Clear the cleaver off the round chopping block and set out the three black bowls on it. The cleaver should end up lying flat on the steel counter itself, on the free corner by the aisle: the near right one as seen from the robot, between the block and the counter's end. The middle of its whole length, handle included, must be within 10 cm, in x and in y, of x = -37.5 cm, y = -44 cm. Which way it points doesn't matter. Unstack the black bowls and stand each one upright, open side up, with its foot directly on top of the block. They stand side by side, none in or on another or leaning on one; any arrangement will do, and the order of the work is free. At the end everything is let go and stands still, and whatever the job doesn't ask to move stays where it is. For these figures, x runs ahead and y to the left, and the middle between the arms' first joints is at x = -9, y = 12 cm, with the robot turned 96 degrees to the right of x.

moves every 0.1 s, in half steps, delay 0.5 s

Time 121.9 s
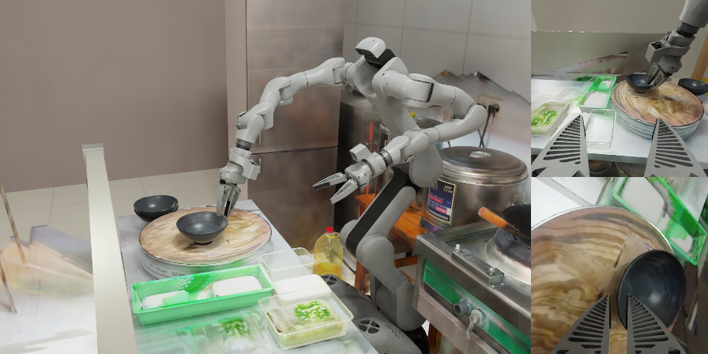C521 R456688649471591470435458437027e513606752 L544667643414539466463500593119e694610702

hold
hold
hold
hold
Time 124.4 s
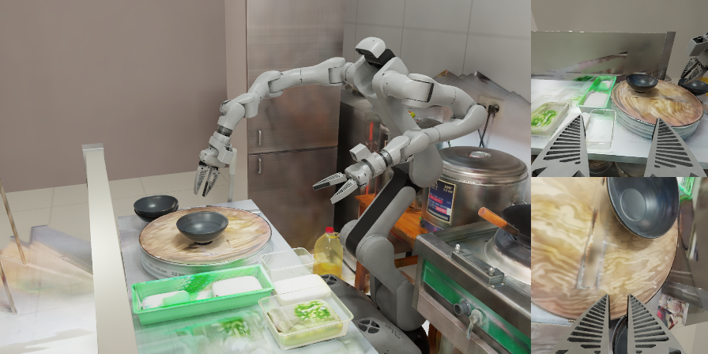C521 R430684689462590479422457455029e503604779 L544667643414539466463500593119e694610702

R454518555497512501500
R472510534497508501500
R477510528497508501500
R476512529498508499500
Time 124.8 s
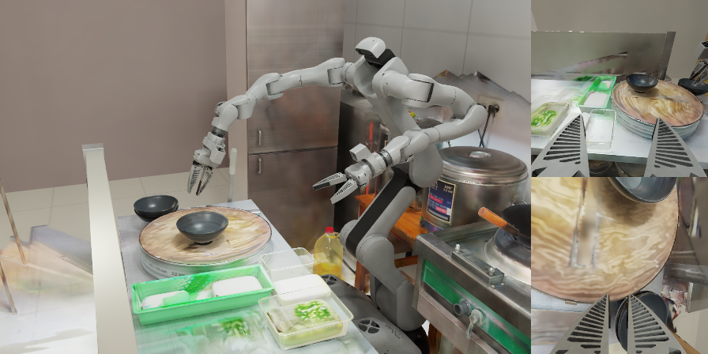C521 R422687700460590482419456460029e503606784 L544667643414539466463500593119e694610702

R475514533498508499500
R484504515
R487504512
R484504513497504501500
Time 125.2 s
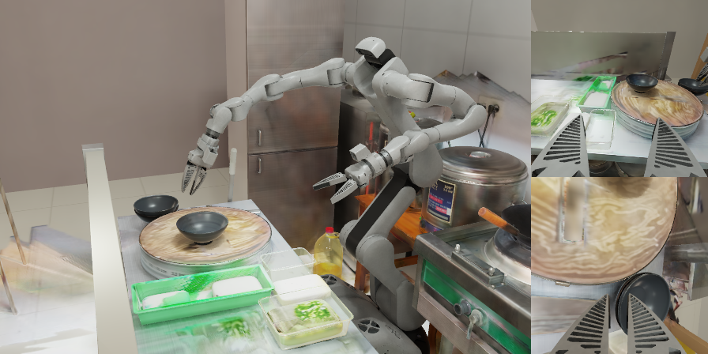C521 R415690709458589484417455466029e504608787 L544667643414539466463500593119e694610702

R485504516497506501500
R489504513
R489502511
R491500507498504499500
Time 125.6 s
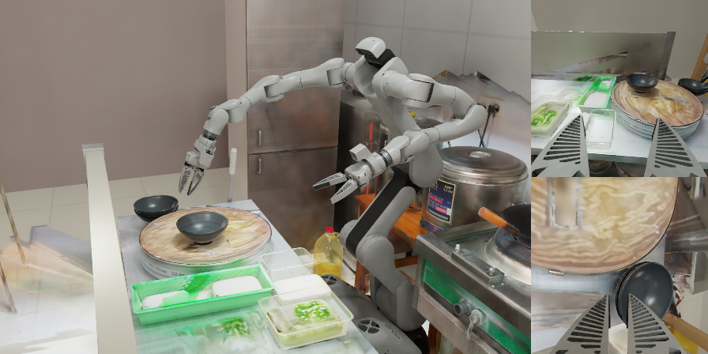C521 R411693714458590485416455469029e504609788 L544667643414539466463500593119e694610702

R492500505
R492500504
R493500502
R493498502
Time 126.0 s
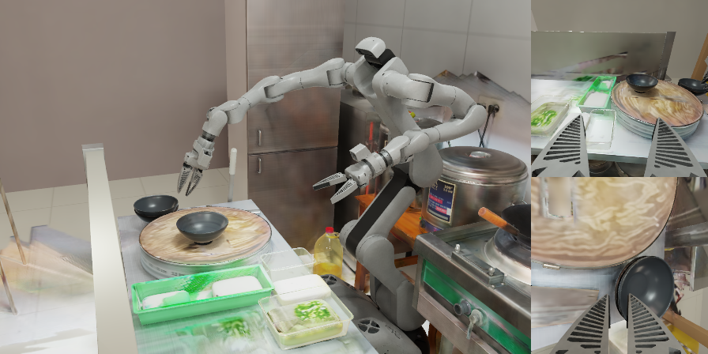C521 R409695717457589486416455470029e505610788 L544667643414539466463500593119e694610702

R496496499
R497496497
R497496497
R497496497
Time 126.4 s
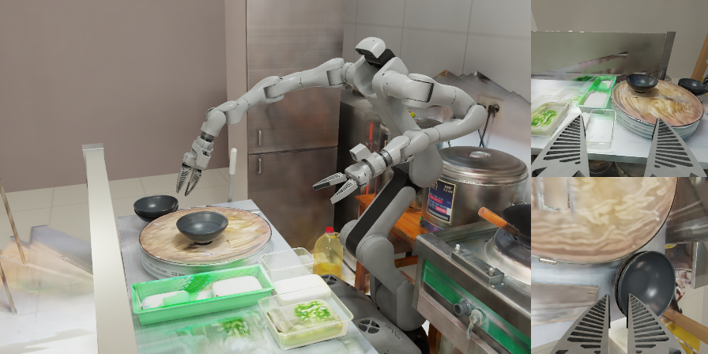C521 R408696719457589487415455471029e505610788 L544667643414539466463500593119e694610702

R498494495
R499496497
hold
hold
hold
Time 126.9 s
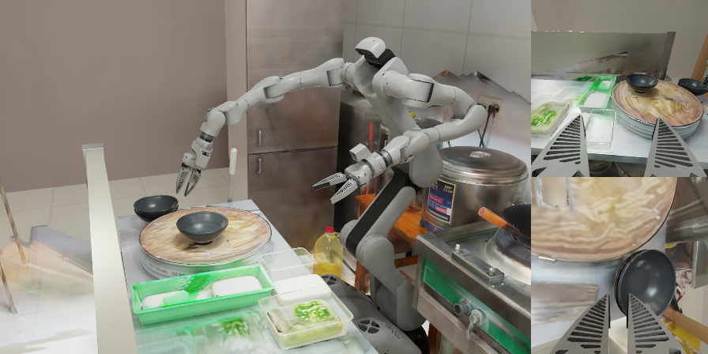C521 R407696719457589487415455472029e505611788 L544667643414539466463500593119e694610702

R491518496500504500500
R483538494
R489546489
R492540488
R495524492498500499493
R501514492498500499493
R501508496500500500474
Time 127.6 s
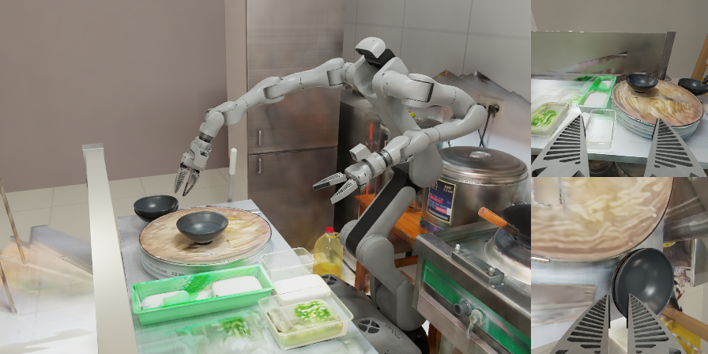C521 R405698719456589487415455474029e505612785 L544667643414539466463500593119e694610702

R503504497500500500478
R503502497500500500495
R501502498500500500495
R500502500500500500495
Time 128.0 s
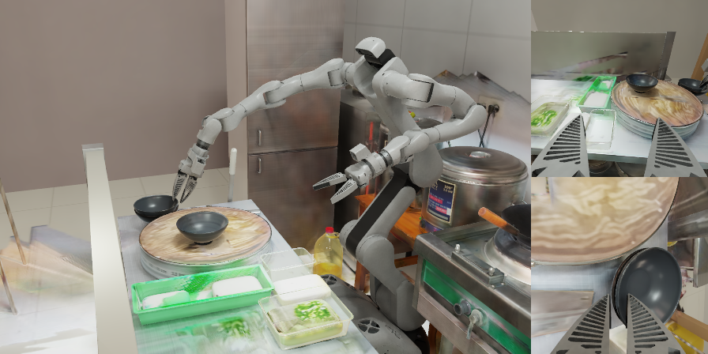C521 R403703718457589487415455474024e507614781 L544667643414539466463500593119e694610702

R500492500
R503482499
R500464500
R497450501
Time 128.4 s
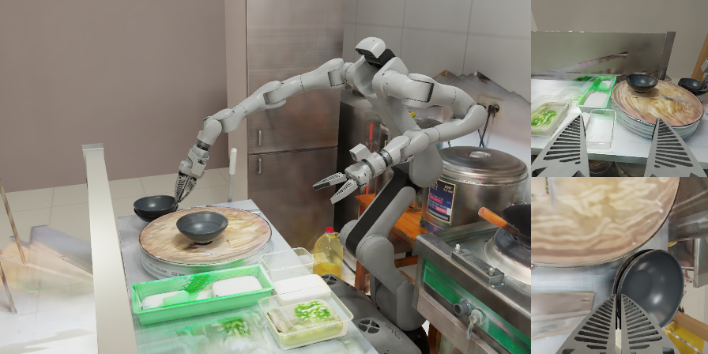C521 R403704718457589486415455475005e507614780 L544667643414539466463500593119e694610702

R495448502
R495452502
R495470502
R495486502
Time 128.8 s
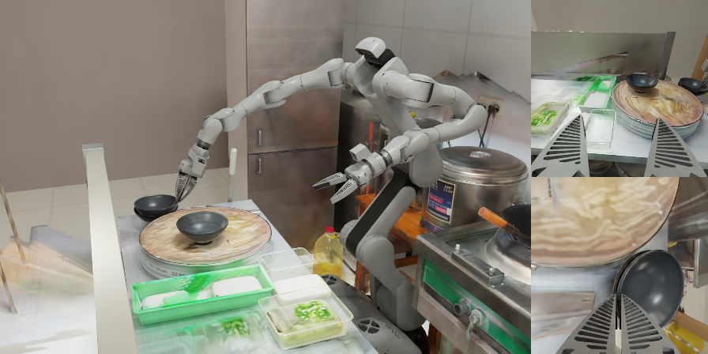C521 R404702717457589486415455474005e506614781 L544667643414539466463500593119e694610702

R497496503
R499496504
R499496502
R497498501
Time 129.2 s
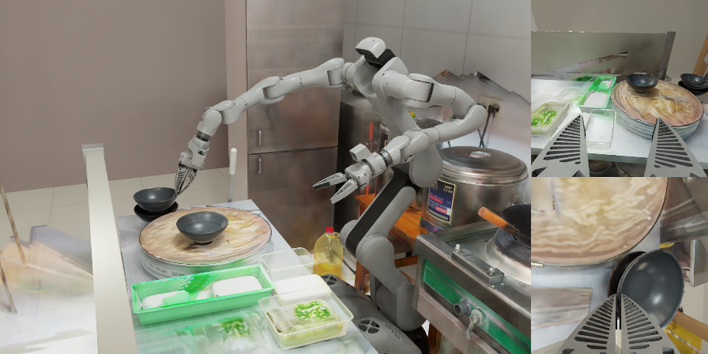C521 R404694717457589486415455475005e505610783 L544667643414539466463500593119e694610702

hold
hold
hold
hold
R515484495500496500495
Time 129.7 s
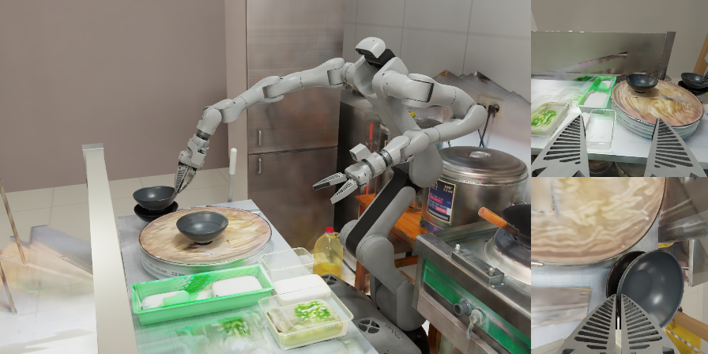C521 R404693718457589486415455475005e505609784 L544667643414539466463500593119e694610702

R529468492500494500495
R540460491502494501495
R548462490502492501495
R556470487500490500495
R560480488500490500495
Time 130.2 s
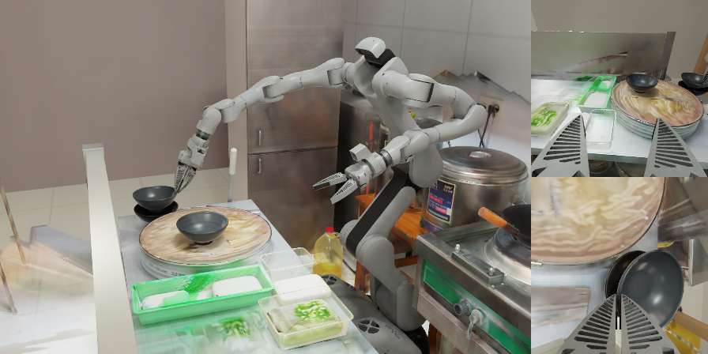C521 R404692717457589486415455474005e504609784 L544667643414539466463500593119e694610702

R562492487500490500495
R566498484500488500495
R566502484502488501495
R568504485502490501495
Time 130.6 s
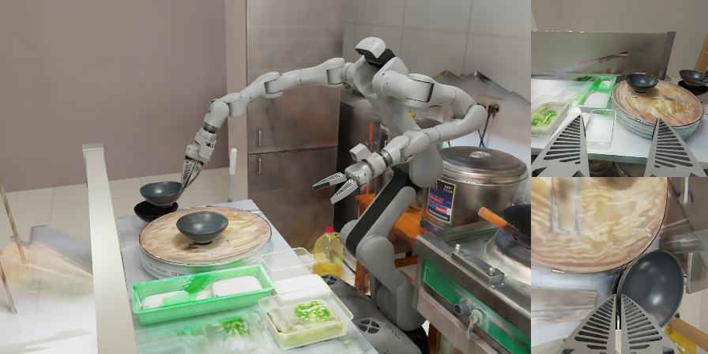C521 R414685713458589483416455469005e503606791 L544667643414539466463500593119e694610702

R568504485500490500495
R568506485500488500495e508514518
R568506485500488500495
R571506482501490498495
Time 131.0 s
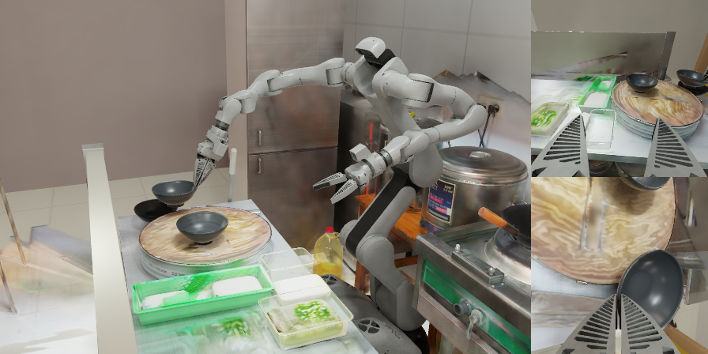C521 R427683709459589480419455462005e504605797 L544667643414539466463500593119e694610702

R567504480500490500495
R569506481500488500495
R568506483501488498495
R566504482500490500495
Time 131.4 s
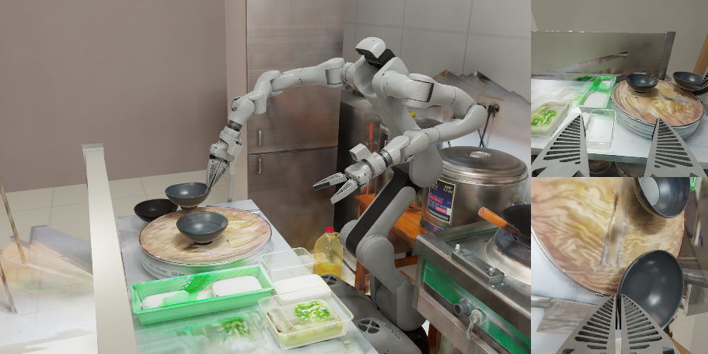C521 R440683705461589477423454455005e505606801 L544667643414539466463500593119e694610702

R569504481500488500495
R572504480500488500495
R567504480500488500495
R563502481500490500495
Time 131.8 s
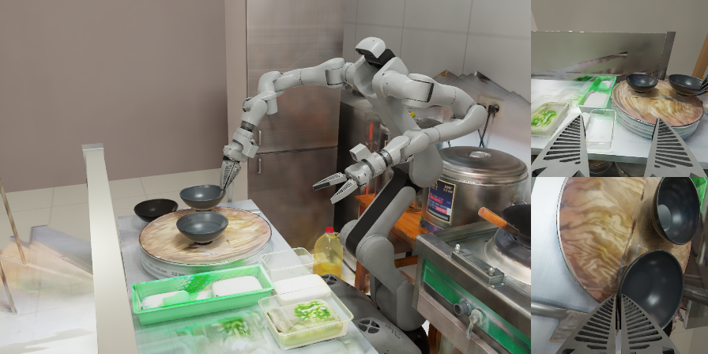C521 R456683700464589473428455448005e505607802 L544667643414539466463500593119e694610702

R544502486500494500495
R534508489500494500495
R531512490500494500495
R531512492
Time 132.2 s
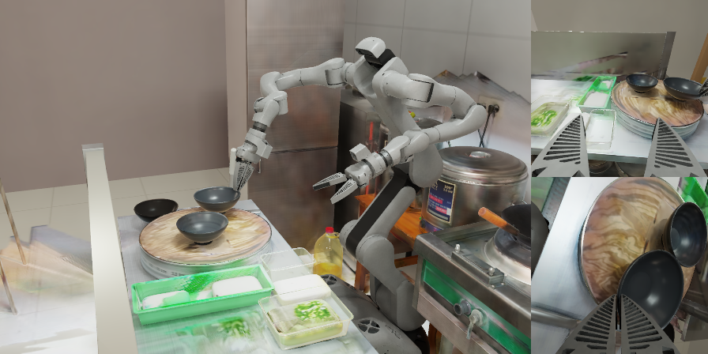C521 R468683697465589470432454443005e505608802 L544667643414539466463500593119e694610702

R524510492500496500495
R519510494
R512512496e507518498
R507514498e508520501
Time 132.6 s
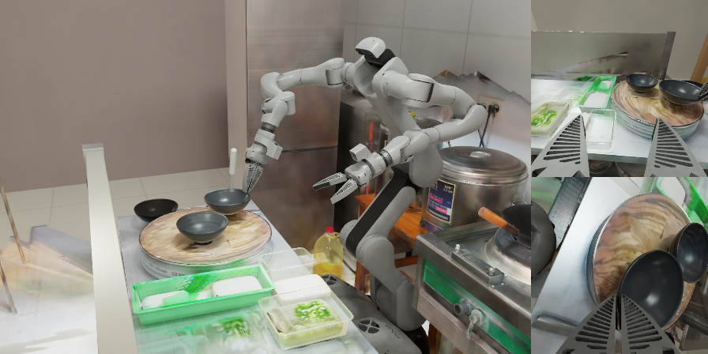C521 R476684694467589469435454439005e505608800 L544667643414539466463500593119e694610702

R508516501
R503512499
R501512498
R501512498500498500495
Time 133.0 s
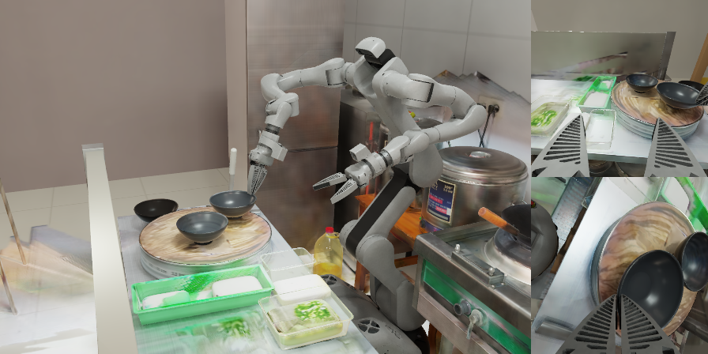C521 R480685692467589468437454438005e506609799 L544667643414539466463500593119e694610702

R501508498
R499506502500500500525
R499506502500502500525
R501506503500502500519
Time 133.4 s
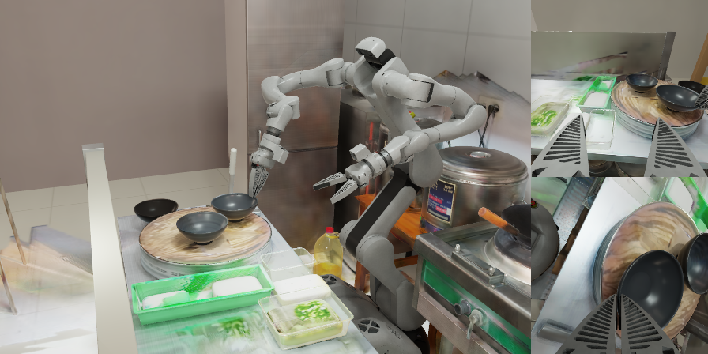C521 R482688692468589468436455437005e507612799 L544667643414539466463500593119e694610702

R501504503
R501506503
R501504503
hold
